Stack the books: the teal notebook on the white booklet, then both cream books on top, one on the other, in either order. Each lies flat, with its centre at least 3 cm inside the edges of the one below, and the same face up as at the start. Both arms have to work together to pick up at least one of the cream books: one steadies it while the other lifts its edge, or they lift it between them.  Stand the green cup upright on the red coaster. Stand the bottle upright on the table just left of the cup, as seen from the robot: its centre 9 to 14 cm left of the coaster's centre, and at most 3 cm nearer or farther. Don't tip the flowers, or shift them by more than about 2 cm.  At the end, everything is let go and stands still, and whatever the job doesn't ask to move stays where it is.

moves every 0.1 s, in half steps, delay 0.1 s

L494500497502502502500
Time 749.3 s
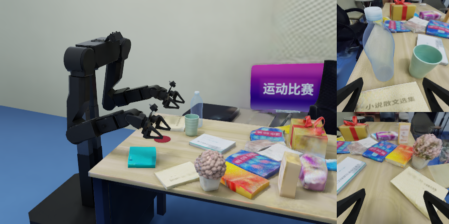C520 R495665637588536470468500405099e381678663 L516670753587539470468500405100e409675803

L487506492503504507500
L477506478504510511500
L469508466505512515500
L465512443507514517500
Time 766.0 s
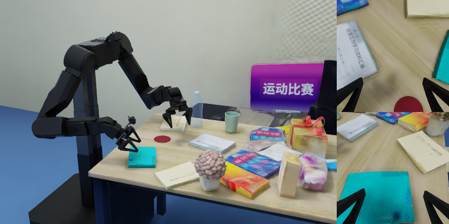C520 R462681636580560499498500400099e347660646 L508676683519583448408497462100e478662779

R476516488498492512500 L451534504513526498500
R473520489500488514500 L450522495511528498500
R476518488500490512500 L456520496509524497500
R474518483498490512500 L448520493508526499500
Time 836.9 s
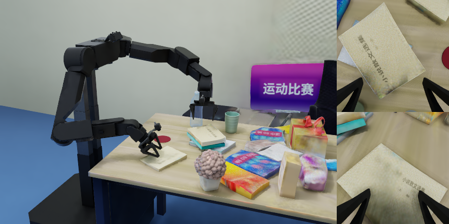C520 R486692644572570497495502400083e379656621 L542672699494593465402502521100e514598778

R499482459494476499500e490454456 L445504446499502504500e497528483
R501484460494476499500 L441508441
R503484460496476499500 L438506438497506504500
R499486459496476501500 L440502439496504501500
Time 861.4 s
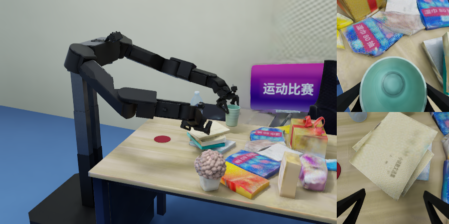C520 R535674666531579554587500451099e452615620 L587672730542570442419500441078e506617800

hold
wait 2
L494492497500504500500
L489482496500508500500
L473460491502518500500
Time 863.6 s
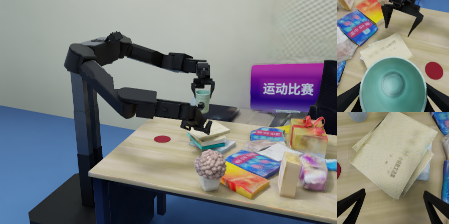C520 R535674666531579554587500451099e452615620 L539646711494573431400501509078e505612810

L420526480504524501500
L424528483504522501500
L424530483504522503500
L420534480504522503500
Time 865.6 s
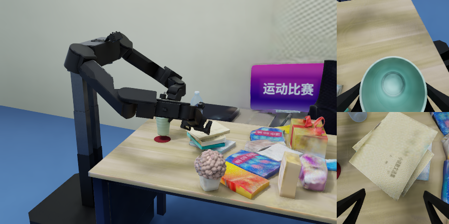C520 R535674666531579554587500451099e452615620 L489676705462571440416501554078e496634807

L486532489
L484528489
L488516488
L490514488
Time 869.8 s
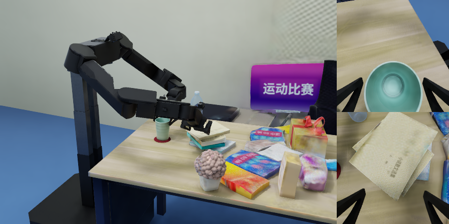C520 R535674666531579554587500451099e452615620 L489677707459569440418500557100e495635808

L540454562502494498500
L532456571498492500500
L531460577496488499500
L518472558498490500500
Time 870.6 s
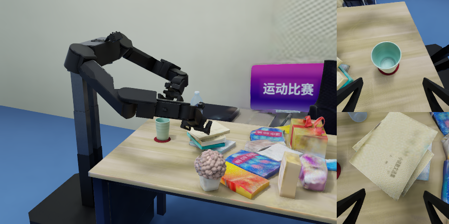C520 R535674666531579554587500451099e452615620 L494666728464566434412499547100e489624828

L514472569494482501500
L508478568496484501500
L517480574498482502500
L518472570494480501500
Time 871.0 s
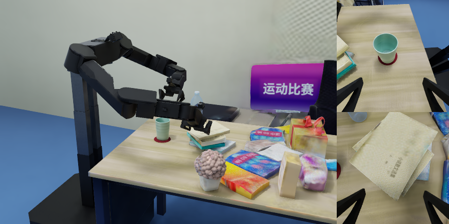C520 R535674666531579554587500451099e452615620 L496661737469561427408500539100e481618839

L519478568498482500500
L524482573500480498500
L529476568496478499500
L530480572500478498500
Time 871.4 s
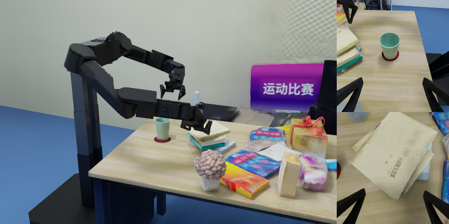C520 R535674666531579554587500451099e452615620 L499657748477556421404499527100e474612847

L540484572502476498500e457460539
L549484567498474500500e460464532
L548488563498474500500
L562496566500470498500
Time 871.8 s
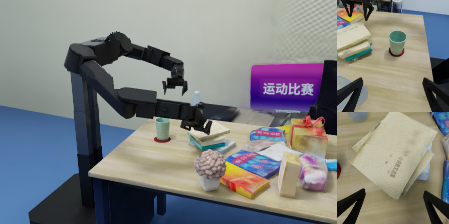C520 R535674666531579554587500451099e452615620 L504655757487554417401499515100e469607853

L569498559498468498500
L560504551500474498500
L563512544498474498500
L569514536494472497500
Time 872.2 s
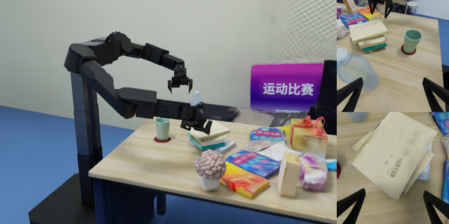C520 R535674666531579554587500451099e452615620 L516655764503551414400500496100e466604855

L564520531494472499500
L549520519496478499500
L537518507494486499500
L532514504494488499500
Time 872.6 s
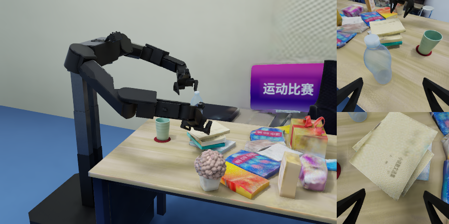C520 R535674666531579554587500451099e452615620 L525658768515548414402500483100e466606855

L529510507496488499500
L523506506496492497500
L519504505496494497500
L519506505498492500500
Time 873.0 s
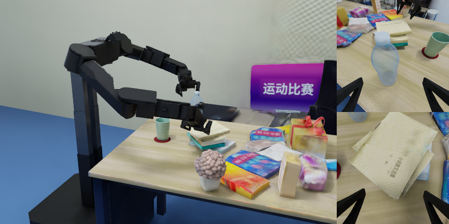C520 R535674666531579554587500451099e452615620 L530661768520545413403500477100e466609853

L519506505498492500500
L517506505496492499500
L516506503496494499500
L510502504
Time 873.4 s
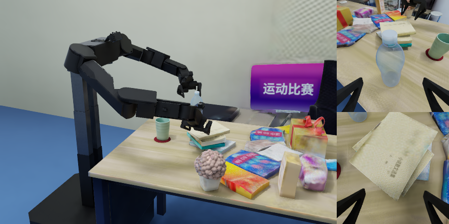C520 R535674666531579554587500451099e452615620 L532662768524544413404499474100e467611853

L509500506
L507496505
L507496505
L506496503
L505496505
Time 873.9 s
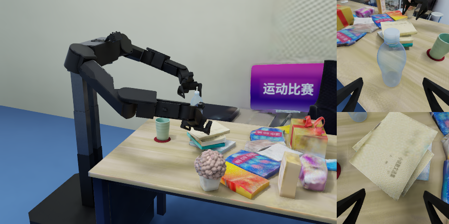C520 R535674666531579554587500451099e452615620 L533662768524544413404499473100e467611852

L503498505
L501502504
hold
hold
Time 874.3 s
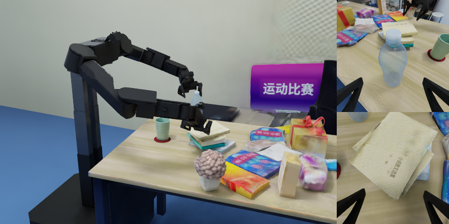C520 R535674666531579554587500451099e452615620 L533662769525544413404500472100e467612852

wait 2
L503502496
L504504490
L506510475
L507516463
L510516453
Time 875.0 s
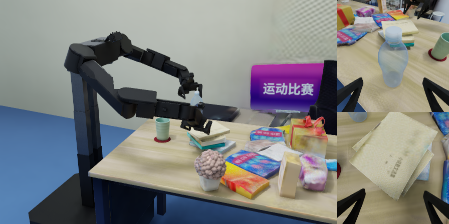C520 R535674666531579554587500451099e452615620 L534664767525544414404500472100e467614851

L513516451
L513520449
L509526447
L509522451
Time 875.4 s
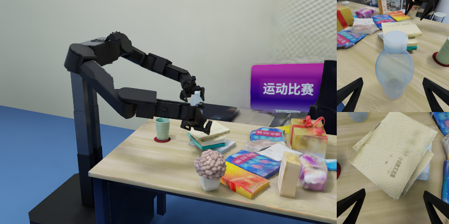C520 R535674666531579554587500451099e452615620 L537668757526543413404500472100e471621846

L509518459
L507512473
L503508482
L500504490502502500495
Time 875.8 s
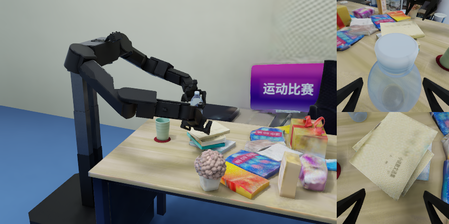C520 R535674666531579554587500451099e452615620 L538670752525543413404500472100e473626843

L499502492500502500495
L499500494500502500490
L499502494500500500490
L499502494500500500490
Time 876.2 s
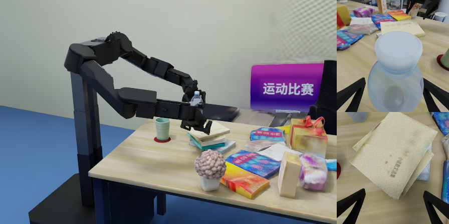C520 R535674666531579554587500451099e452615620 L539671752526543413404500471089e473626842

L495502491500502500490
L495500491500502500490
L499498494500502500490
L500496498500502500490
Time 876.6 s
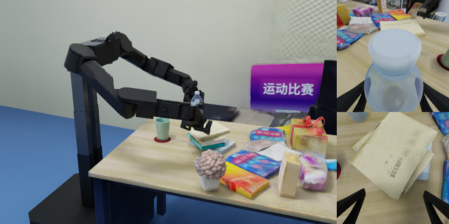C520 R535674666531579554587500451099e452615620 L538671751525543413404500472072e474626842

L502496498500500500490
L500498500500500500490
L500498500500500500495
L500500500500500500495
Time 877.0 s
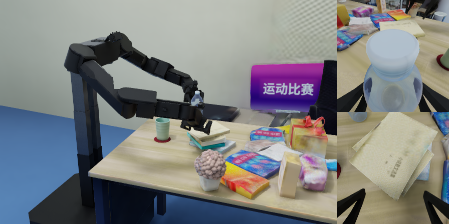C520 R535674666531579554587500451099e452615620 L538671751525543413404500472069e474626842

L500490500500500500495
L500478500500500500505
L500454500
L502434502
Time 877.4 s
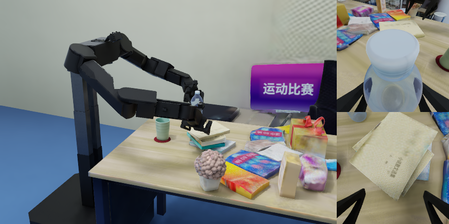C520 R535674666531579554587500451099e452615620 L537669750524543413404498472069e474625842

L504440511
L509450518503498494500
L509470516
L506478513
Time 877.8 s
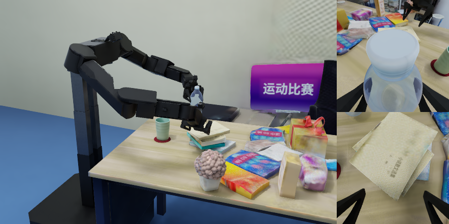C520 R535674666531579554587500451099e452615620 L537662749523544413404498473069e474623843

L507484516
L507486517
L509486518
L509486518
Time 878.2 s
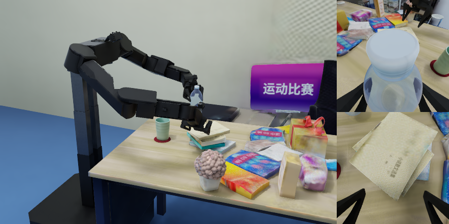C520 R535674666531579554587500451099e452615620 L537662749524544413404499473069e474622843

L506490513
L501496504
hold
hold
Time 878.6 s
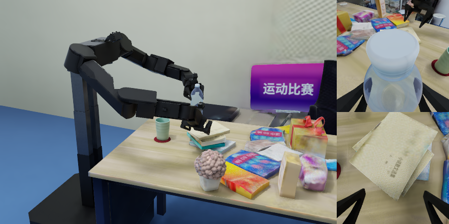C520 R535674666531579554587500451099e452615620 L538660751525544413404500473069e474621844

hold
L490502496500504500500
L481502491500508500500
L459504479500516500500
L441506467500522500500
L428510459500526500500
L422514456502528502500
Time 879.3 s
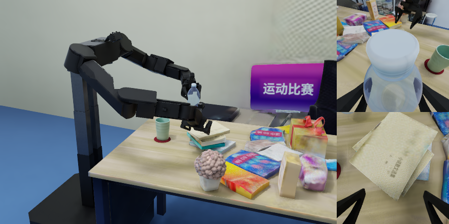C520 R535674666531579554587500451099e452615620 L530658746515543411401502484069e474621844

L428520459501526504500
L429518455500526502500
L426516448500526502500
L424512446497526504500
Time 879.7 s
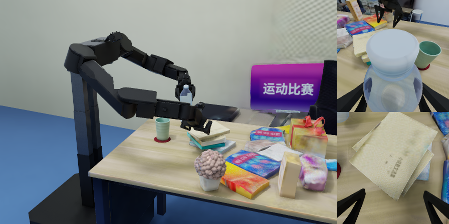C520 R535674666531579554587500451099e452615620 L520660742503544410400502497069e474622844

L422514446497528504500
L427516451498528502500
L437512452498524502500
L450516459498518502500
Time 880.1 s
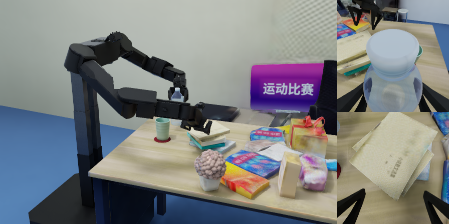C520 R535674666531579554587500451099e452615620 L507662736488544411401501514069e476625841

L457520466498516502500
L463522469497514504500
L472526475497508504500e500534478
L483530481e497532481
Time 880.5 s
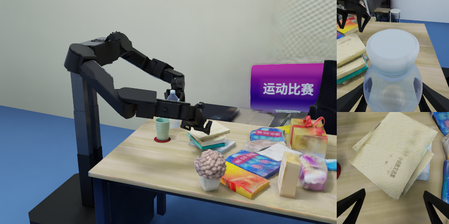C520 R535674666531579554587500451099e452615620 L501665731481545413403502523069e476628838

L486530485
L494524489
L496520489
L494522487
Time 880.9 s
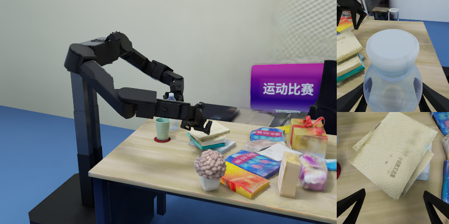C520 R535674666531579554587500451099e452615620 L500669731480545413403501523069e476631837

L494520487
L494516487
L494514487
L496510487
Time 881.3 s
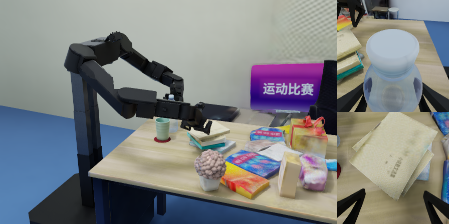C520 R535674666531579554587500451099e452615620 L500671731480544413403501523069e476631837

L494508487
L494508487
L494508487
L494508487
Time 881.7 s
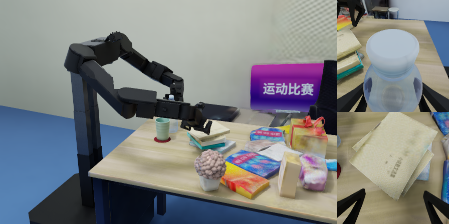C520 R535674666531579554587500451099e452615620 L500671731480544413403501523069e476632836

L495504491
L498504498
L498504500
L498504500
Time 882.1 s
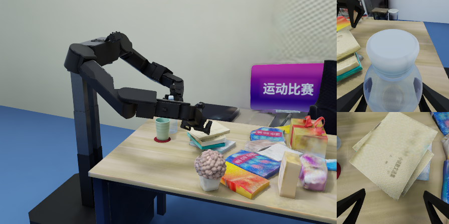C520 R535674666531579554587500451099e452615620 L499671730479543412403500523069e476633836

L498504500
L498504500
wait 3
L498502500502502500532
L498502500500502500532
L500498498500500500522
hold
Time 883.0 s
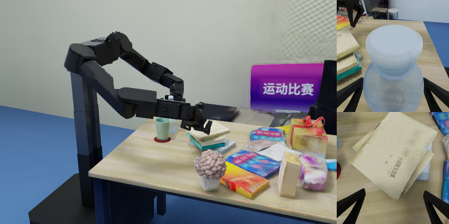C520 R535674666531579554587500451099e452615620 L499672730479544412403500523098e476633835

L500496500
L500494500
L502496500
L502494502
L505494509
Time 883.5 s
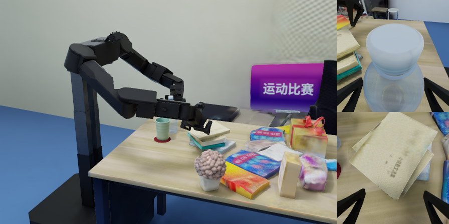C520 R535674666531579554587500451099e452615620 L499672730479544412403500523100e476633836

L507490519
L509486528
L516482546
L522476559
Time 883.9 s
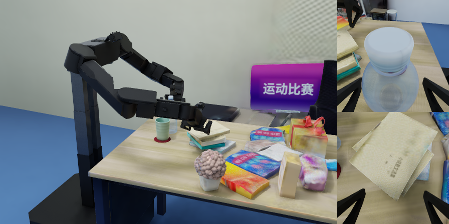C520 R535674666531579554587500451099e452615620 L499671732477543413403498525100e475631837

L527468566
L527464568
L527456566
L528450560
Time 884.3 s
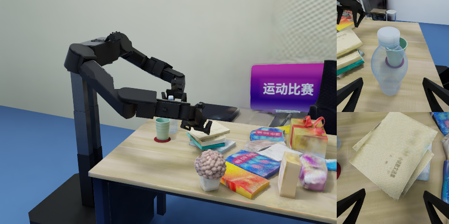C520 R535674666531579554587500451099e452615620 L501665743477543413403498525100e473624843

L526444549501498494500
L522444538
L516456527
L511466520
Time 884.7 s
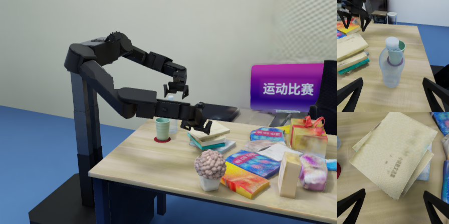C520 R535674666531579554587500451099e452615620 L504656749478542412403499524100e472617847

L506480513
L504490511
L502494511
L502494511
